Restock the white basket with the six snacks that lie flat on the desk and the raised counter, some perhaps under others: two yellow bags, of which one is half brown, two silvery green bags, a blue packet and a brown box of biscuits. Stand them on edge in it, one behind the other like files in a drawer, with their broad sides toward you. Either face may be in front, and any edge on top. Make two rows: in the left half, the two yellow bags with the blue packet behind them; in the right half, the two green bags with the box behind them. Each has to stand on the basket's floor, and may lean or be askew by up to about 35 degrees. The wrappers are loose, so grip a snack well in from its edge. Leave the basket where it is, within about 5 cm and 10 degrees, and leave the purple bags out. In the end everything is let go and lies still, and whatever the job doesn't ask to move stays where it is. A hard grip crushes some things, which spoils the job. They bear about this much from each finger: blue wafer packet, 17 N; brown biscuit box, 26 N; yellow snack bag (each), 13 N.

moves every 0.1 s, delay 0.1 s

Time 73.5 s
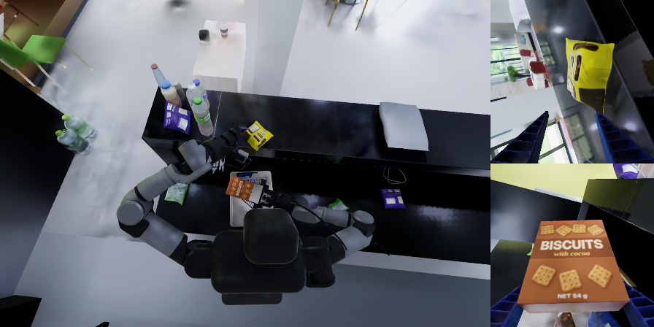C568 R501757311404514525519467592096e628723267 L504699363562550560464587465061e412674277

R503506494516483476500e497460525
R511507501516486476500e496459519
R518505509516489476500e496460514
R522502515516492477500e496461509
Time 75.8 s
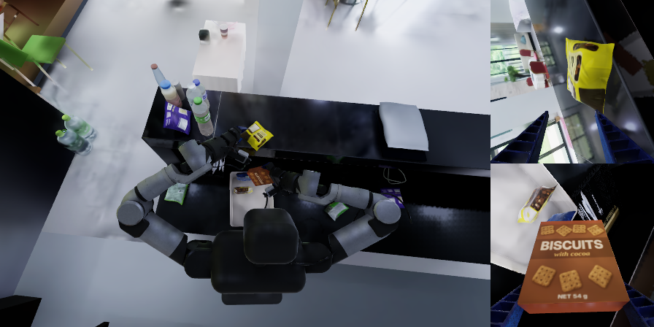C568 R530752332450579535443439555096e622683278 L504699363562550560464587465061e412674277

R495529508507480475500e469506537
R495532508508477469500e459508541
R495530509508475467500e452509540
R494524509508475468500e451508534
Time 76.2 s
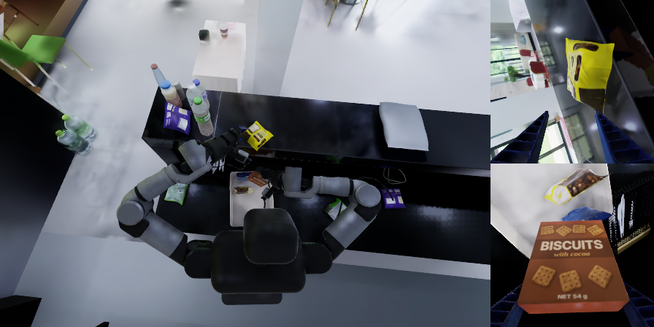C568 R529764335472591532412462529096e610685290 L504699363562550560464587465061e412674277

R495517509507478471500e454507526
R496511506505482477500e462506518
R497505504503489486500e477503510
R499502502502496495500e490501504
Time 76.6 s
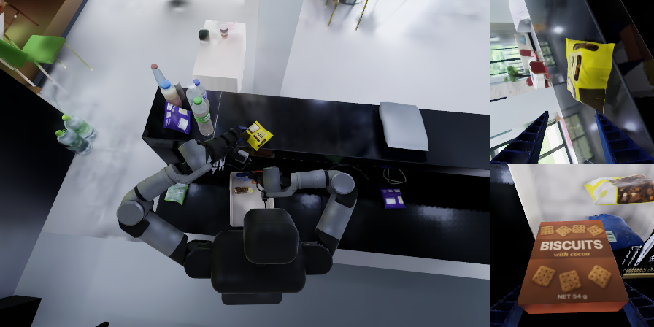C568 R528770337498594535400499497096e594688301 L504699363562550560464587465061e412674277

hold
hold
hold
hold
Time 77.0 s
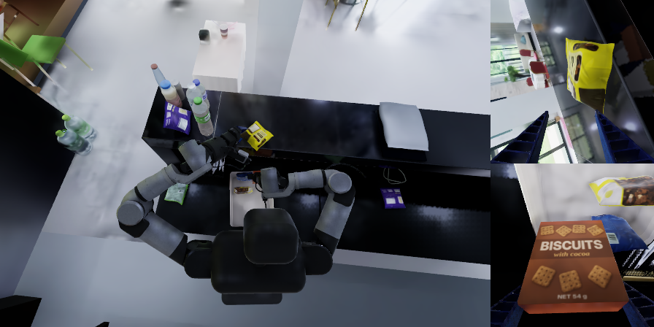C568 R528770338499593536400500497096e592688301 L504699363562550560464587465061e412674277

R499506500
R500512499
R500516497
R499515497e493495501
R499515498e491493501
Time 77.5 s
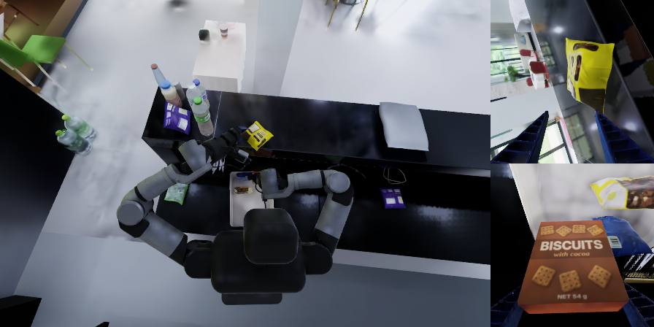C568 R527775337498593536400499497096e591690302 L504699363562550560464587465061e412674277

R500514500
R500515499
R500514498
R500513498
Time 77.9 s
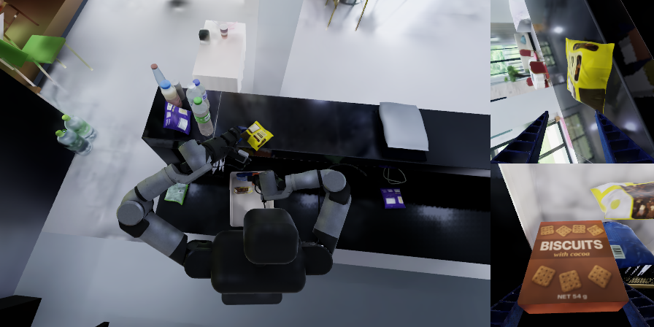C568 R528780337498593536400500497096e590689302 L504699363562550560464587465061e412674277

R499512499
R499511499e494500502
R500510499e494499501
R500508500
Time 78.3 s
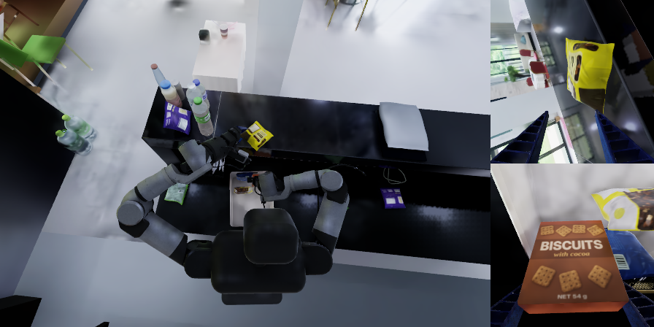C568 R528785337498593536400500497096e588691303 L504699363562550560464587465061e412674277

R500508500
R500507499
R500506499
R499506499
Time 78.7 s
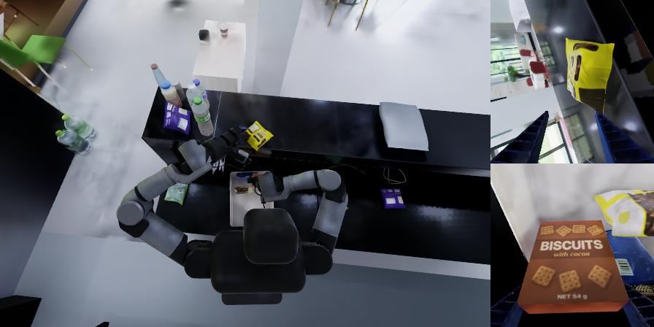C568 R528787337499593536400500497096e588692303 L504699363562550560464587465061e412674277

R499506499
R499506499
R499505499
R500505499
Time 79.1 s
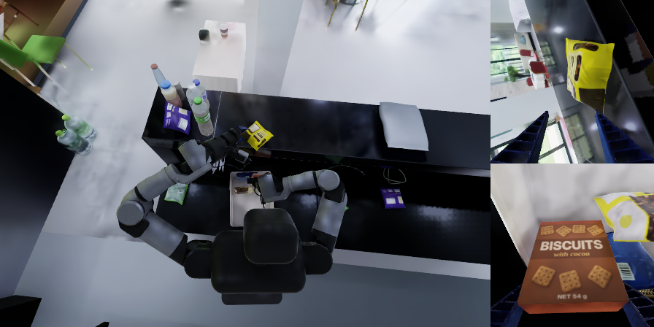C568 R528789337499593536400500497096e587693304 L504699363562550560464587465061e412674277

R500505499
R499505499
R499505499
R499504500
